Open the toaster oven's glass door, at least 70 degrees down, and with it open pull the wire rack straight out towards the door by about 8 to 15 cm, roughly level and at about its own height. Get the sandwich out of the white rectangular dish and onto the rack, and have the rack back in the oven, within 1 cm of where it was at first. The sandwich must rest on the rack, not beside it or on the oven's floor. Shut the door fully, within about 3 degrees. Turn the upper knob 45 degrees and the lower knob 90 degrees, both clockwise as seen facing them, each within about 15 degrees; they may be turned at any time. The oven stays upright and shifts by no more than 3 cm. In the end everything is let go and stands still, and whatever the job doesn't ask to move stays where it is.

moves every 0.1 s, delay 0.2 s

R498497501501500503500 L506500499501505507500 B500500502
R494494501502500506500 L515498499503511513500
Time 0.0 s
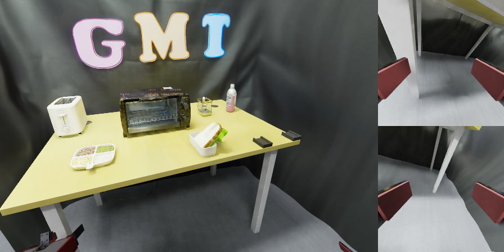C525 R608652337500534594594468512092e632651196 L395651352498535594596474512091e400663215 E500524

R493491501503500510500 L523499497504517521491
R491489502503500512500 L530500496504522528491
R491489503503500513500 L531500496504523529491
R490488503504500513500 L530499496505523529493
R490488502504500513500 L529496496505523529492
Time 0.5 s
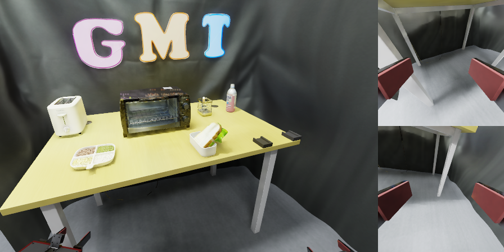C525 R606648338496529596598483509092e630651195 L405651350512532594598513482081e382660212 E500524

R490488502504500513500 L528493496505523529493
R490488502503500513500 L526489497512520529492
R490488502503500513500 L524487497518517528493e473487510
R492490502503500510500 L523485497520516527492e476487509
R493493502502500507500 L522482497520516527493
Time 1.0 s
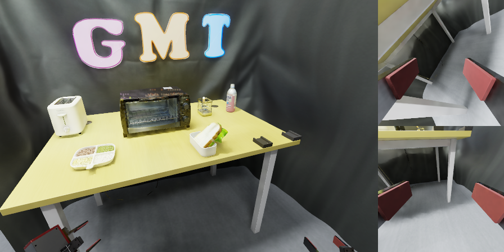C525 R602642339491522597600506508092e627652195 L417648348530532590564563456067e355653221 E500524

R495496501501500504500 L521481497520516527492
R497499500 L521479497521516527493
R497500499 L517484498516513521495
R497499499 L513488498511509515500
R497499500 L507493499506505507500
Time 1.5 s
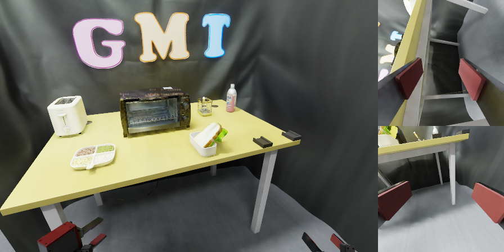C525 R601640340490517598598517507092e624652194 L428639347545517588502598479052e341644228 E500524

R497499500 L503498500
R498500499
hold
hold
hold
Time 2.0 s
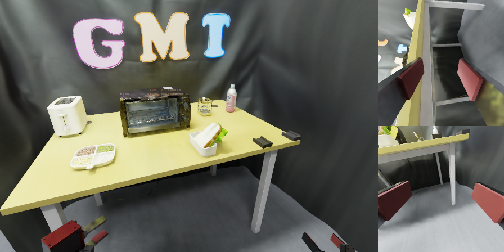C525 R601640340490517598598518506092e624652194 L430637347549516586490599488050e337641232 E500524

hold
R500492500e501493500 L500493500e500493501
R500486500e501486501 L500486500e500486501
R500483500e501482500 L500482500e500483501
R500482500e500482500 L500482500e501483501
R500482500e500482500 L500482500e501483501
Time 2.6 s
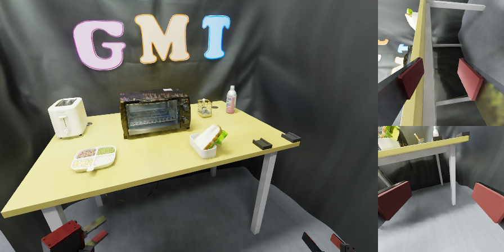C524 R600637342491517598598518506092e623650196 L430634351550516585491599487050e336638237 E500524

R500483500e500482500 L500483500e501483501
R500483500e500482500 L501483500e501483501
R500483500e500482500 L501482500e501483501
R500482500e500482500 L500482500e500483501
R500482500e500482500 L500482500e500482501
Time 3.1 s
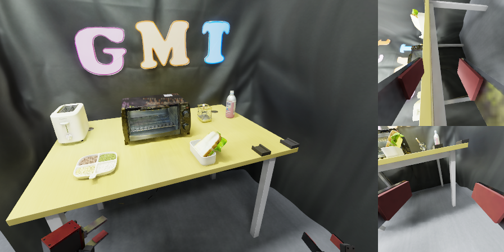C524 R600636343490517598598518506092e623649198 L429633350549515586491599487050e336637236 E500524

R500483500e500482500 L500482500e500483501
R500483500e500483500 L500482500e501483501
R500483500e500482500 L500483500e501483501
R500482500e500482500 L500483500e501483501
R500482500e500482500 L500482500e501483501
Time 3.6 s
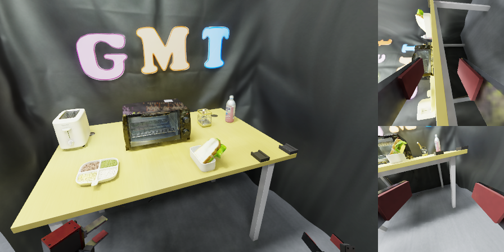C524 R597636339491517598598518506092e620649194 L427634348550515585491599487050e333638235 E500524

R500483500e500482500 L500482500e501483501
R500483500e500482500 L500482500e501483501
R500483500e500482500 L501482500e501483501
R500482500e500482500 L501483500e501483501
R500483500e500482500 L500483500e500482501
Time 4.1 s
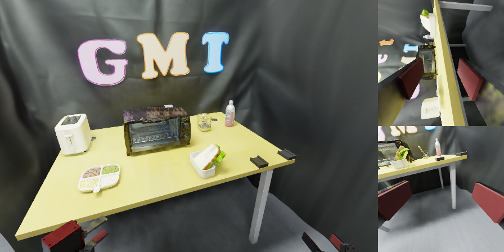C524 R601635345489517598598518508092e626648200 L430632351548515586491599487050e338636235 E500524

R500483500e500482500 L500482500e500482501
R500482500e500482500 L500482500e501483501
R500483500e500482500 L500482500e501483501
R500483500e499482500 L500482500e501483501
R500482500e500482500 L500482500e501483501
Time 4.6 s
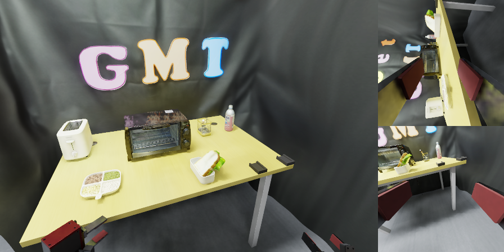C525 R600638342491517598598518506092e623651196 L430635350550515585491599487050e336639236 E500524

R500482500e500482500 L500482500e501483501
R500483500e500482500 L501483500e501483501
R500483500e500482500 L501483500e501483501
R500486500e500485500 L500485500e500486501
R500492500e500493500 L500492500e500493501
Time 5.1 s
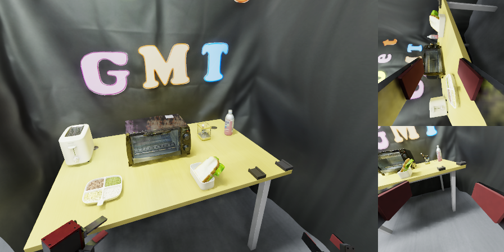C525 R600639344490517598598518507092e624652198 L430636351549515586491599487050e336640236 E500524

R500498500e500498500 L500498500e500498501
Re500499500 Le501500501
Re500499500 Le501500501
Re500499500 Le501500501
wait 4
B504497504
B508494507
B512491510
B515489512
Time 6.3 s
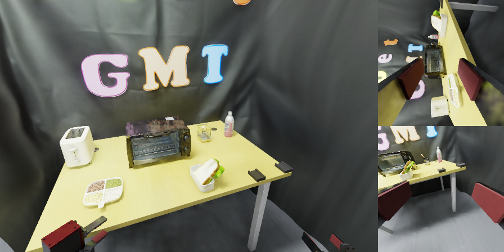C524 R598637343491517598598518506092e622650198 L428634351550515585491599487050e334639237 E500524

B515488512
B516488513
B515489513
B516489513
B516489513
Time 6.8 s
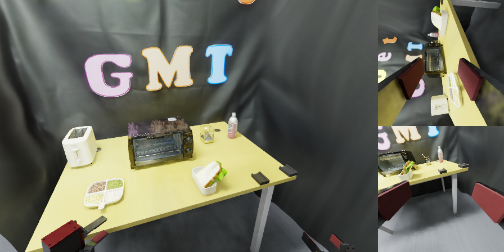C524 R598638343490517598598518507092e623651198 L428635350549515586491599487050e335639235 E500524

B516488513
B516488513
B515488513
B515488513
B515489513
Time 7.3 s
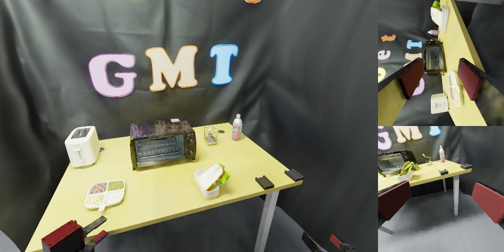C524 R602631343490517598598518507092e626644198 L432628351549515586491599487050e338632236 E500524

B516489512
B516489512
B516488513
B516488513
B515488513
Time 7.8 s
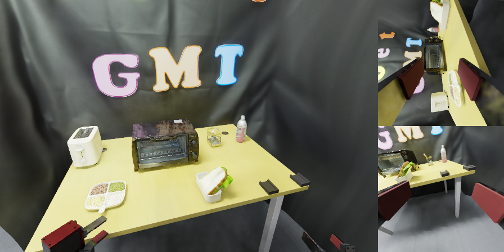C525 R600640346490517598598518507092e624653200 L430637353549515586491599487050e336641239 E500524

B515488513
B515488513
B516488513
B516488512
B516488512
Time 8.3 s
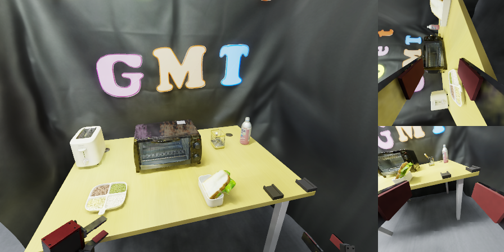C524 R598635345491517598598518506092e622648199 L429632353550515585491599487050e334636240 E500524

B516489512
B516489513
B515489513
B515488513
B515488513
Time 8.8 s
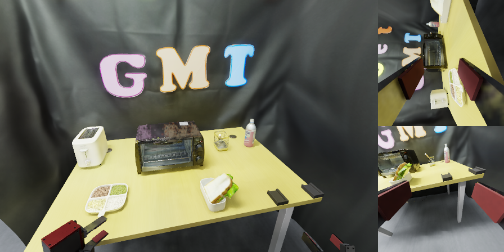C524 R599637343491517598598518505092e621650198 L429634353550515585491599487050e334638239 E500524

B515488513
B516488513
B516488513
B516488513
B516488513
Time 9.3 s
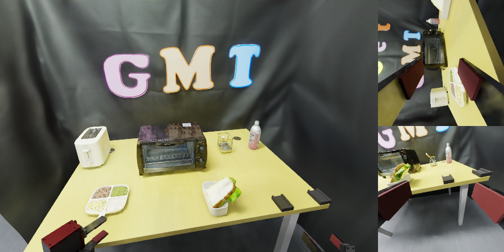C524 R599638344490517598598518507092e624650199 L429635351549515586491599487050e336639236 E500524

B515488513
B515488512
B515488512
B515488513
B516488513
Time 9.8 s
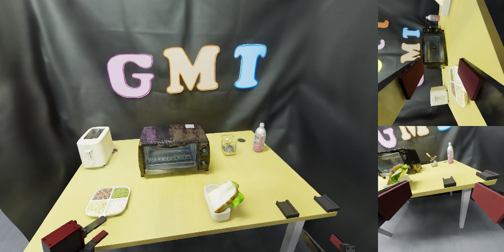C525 R599639347490517598598518507092e623652202 L429636354549515586491599487050e336641240 E500524

B516488513
B516489513
B516489513
B515488513
B515488512
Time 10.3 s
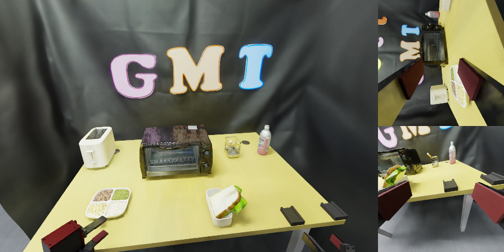C524 R599637344491517598598518506092e623650198 L429635352550515585491599487050e335639238 E500524

B515488512
B515488513
B515488513
B515488513
B516488513
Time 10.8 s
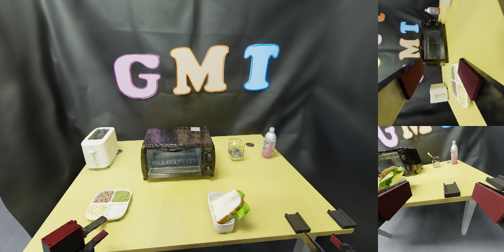C524 R596633345491517598598518506092e619646200 L427630354550515585491599487050e332634240 E500524

B516488513
B516488513
B515488512
B515488512
B515488513
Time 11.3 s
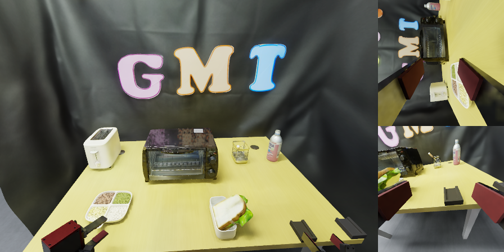C524 R606637344490517598598518507092e630650199 L436634351549515586491599487050e342638237 E500524

B515488513
B512491509
B508494506
B504497503
hold
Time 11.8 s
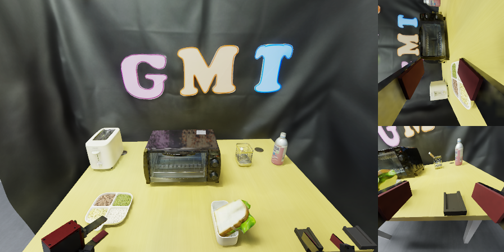C523 R599634344491517598598518506092e622647199 L429631353550515585491599487050e335635239 E500524

hold
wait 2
L511495508500497500500
L522490515500495500500
L535483524501493499500
L545479531502490499500
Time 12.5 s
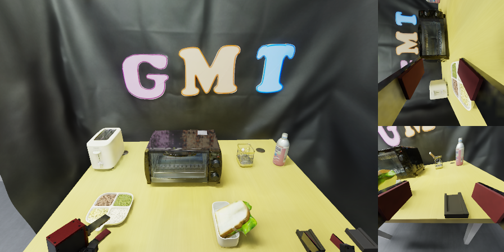C524 R601637344490517598598518507092e625650198 L434634353547516587491599486050e343642242 E500524

L549476532502490498500
L549475532502490498500
L549476533502490499500e601517528
L549476532502490499500e602509519
L548478533501489497500
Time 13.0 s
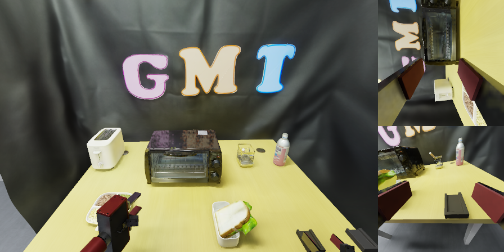C524 R601637344490517598598518506092e625650198 L457624370530513594494599488050e381656265 E500524

L546477535501490498500
L540482541501488499500
L534484547502485500500e575473517
L524488539502488500500e559475512
L517491529501492499500
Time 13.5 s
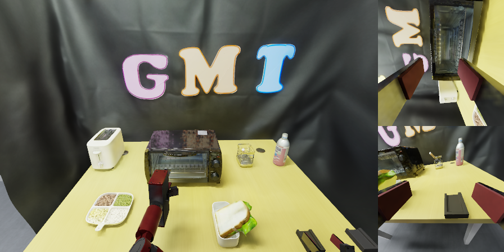C524 R601637344490517598598518506092e625650198 L479616388511511599498599489050e422653277 E500524

L508495515501496500500
L502496503
hold
hold
hold
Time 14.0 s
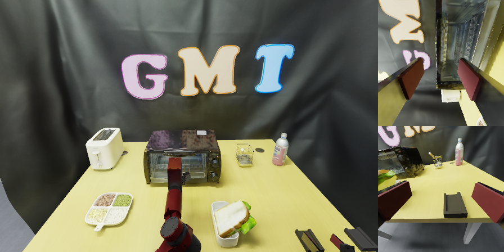C524 R601637344490517598598518507092e625650198 L487612401498509600499600491050e440644283 E500524

L500500510
L500501520
L501500531
L501500539
L499498532500500500490
L499498523500500500490
L500499516500500500493
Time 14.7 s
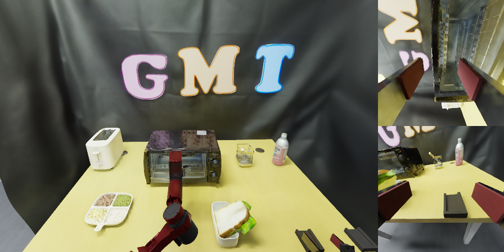C524 R601637344490517598598518507092e625650198 L486613415498509600499600491047e439639291 E500524

L500499512500500500494
L500499506500500500462
L500499501500500500463
L500500500500500500479
L500500500500500500479
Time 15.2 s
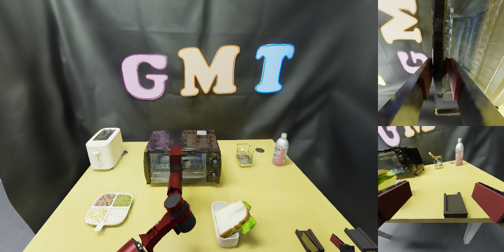C524 R601637344490517598598518507092e625650198 L486612422498509600499600491021e439636296 E500524

L500500500500500500479
hold
L500500493502500500490
L501501487504500500490
L501505479506500501490
L500507472508500501490
L500512471508501500490
L501514472508501500490
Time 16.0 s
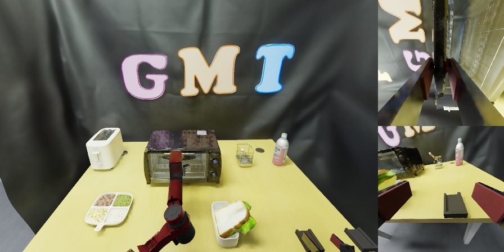C524 R601637344490517598598518507092e625650198 L486613415497501600499600499021e437640291 E500524

L501512478506500501490
L500509484505500501490
L500505492502500500536
L500502498500500500536
L500499500494500500520
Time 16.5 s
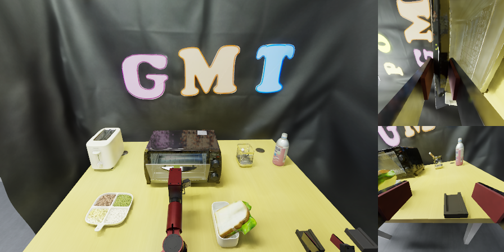C524 R601637344490517598598518507092e625650198 L487618403498489599499599511028e431648283 E500524

L500496501488500500500
L501496501479500498500
L501495502472500498500
L502500504471500497500
L502506506471500498500
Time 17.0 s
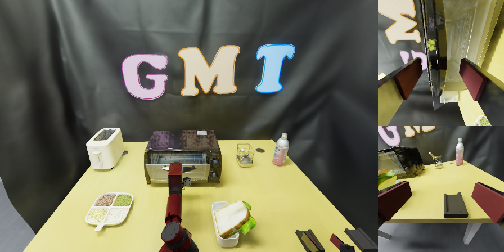C524 R601637344490517598598518507092e625650198 L486619403498515599497599485055e440644282 E500524

L502511498473500498500
L502514488475500498500
L502516476483500499500
L502518467491500499500
L501526467493500500500
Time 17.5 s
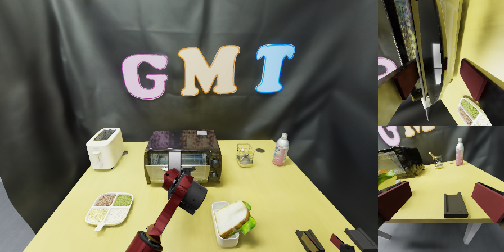C524 R601637344490517598598518506092e625650198 L486622402499558582500582442056e458628290 E500524

L500530469493499500500
L500533473492500500495
L501535477492500500495
L500534483493500500494
L500532488494500500495
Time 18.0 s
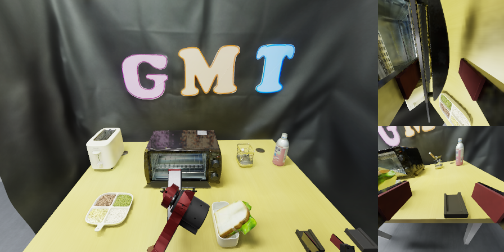C524 R601637344490517598598518506092e625650198 L487636385499570572501572430053e460633280 E500524

L501523493496500500500
L500515496
L500507498
L500502500e497501503
Le497500504
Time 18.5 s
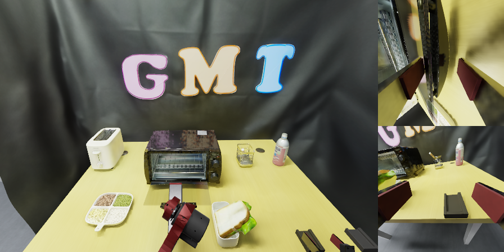C524 R601637344490517598598518506092e625650198 L487650379499576565500565424049e459637275 E500524

hold
hold
hold
R495495500497498503500 L500490496
R489490500493497506500 L500481493
R482483501489495510500 L494473504502500500500
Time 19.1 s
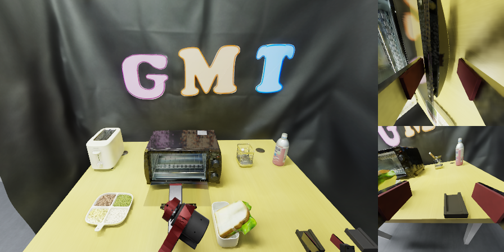C524 R600637344489518598598519507092e625651201 L487651379499576565501565424048e458637276 E500524

R477478501486493514500 L488466515505500500500
R475476501485493514500 L482469532509500500500
R474478502485492514500 L476477545511500500500
R472482505486492514500 L474489547508500500489
R469485506486493513500 L476496547505500500489
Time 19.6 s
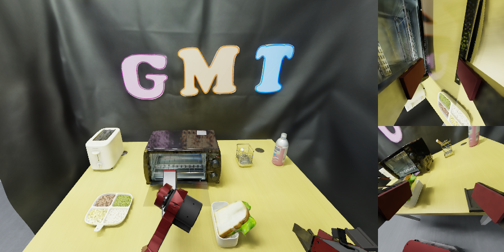C524 R588629344472538588590543510092e625657227 L481636388499570572501572430048e457634282 E500524

R465490509486493513495 L476500547504500500491
R461495512486493513495 L476501548504500501493e472493531
R460499513487494513493 L481500538503500501494e476493525
R459501513487494512494 L485500528502500500495
R468502510489494510500 L493499514
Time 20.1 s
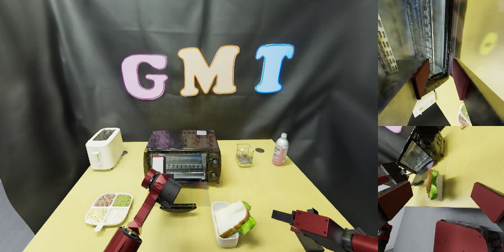C524 R572624347452550572576565506089e618657262 L470636411499563577500577437032e446632295 E500524

R478500507493496507500 L498499503
R489500503497498503500
R497499501
hold
hold
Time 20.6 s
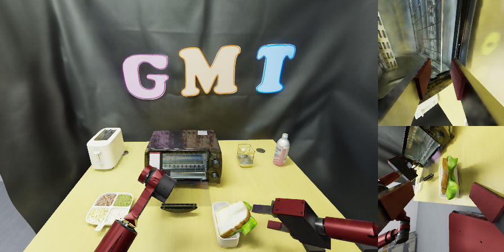C524 R557625351438552559564577499084e606656272 L465636418499562579500579438028e441631299 E500524

hold
R497506504500500500495 L500502504
R495511508500501500495 L500504508
R490519514500501501495 L500507513501500500500
R486524520 L499510516
R486521517499500500492 L499509514
R487514514500500500493 L499507511
